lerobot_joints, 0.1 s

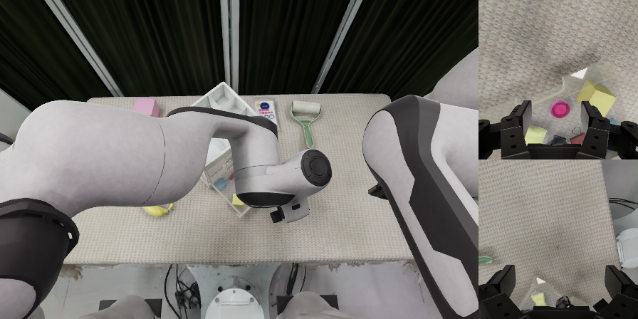R joints -11 -38 -6 -150 -4 110 46, 322 -352 319, -4 1 -100, -96 26 4, 85. L joints -1 26 -52 -128 44 129 31, 337 -131 91, 11 21 -97, -35 92 16, 49. Camera 140 -55 837, 39 -1 -92, -2 -100 0
{"right_j1.pos": -10.6, "right_j2.pos": -37.6, "right_j3.pos": -6.3, "right_j4.pos": -149.6, "right_j5.pos": -3.8, "right_j6.pos": 109.8, "right_j7.pos": 46.1, "right_grip.pos": 100, "left_j1.pos": -0.6, "left_j2.pos": 26.2, "left_j3.pos": -52.5, "left_j4.pos": -128.0, "left_j5.pos": 44.5, "left_j6.pos": 129.1, "left_j7.pos": 31.0, "left_grip.pos": 58}

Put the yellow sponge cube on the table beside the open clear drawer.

{"right_j1.pos": -10.6, "right_j2.pos": -37.6, "right_j3.pos": -6.3, "right_j4.pos": -149.6, "right_j5.pos": -3.8, "right_j6.pos": 109.8, "right_j7.pos": 46.1, "right_grip.pos": 100, "left_j1.pos": 12.9, "left_j2.pos": 25.4, "left_j3.pos": -58.6, "left_j4.pos": -131.9, "left_j5.pos": 37.5, "left_j6.pos": 133.1, "left_j7.pos": 55.4, "left_grip.pos": 58}
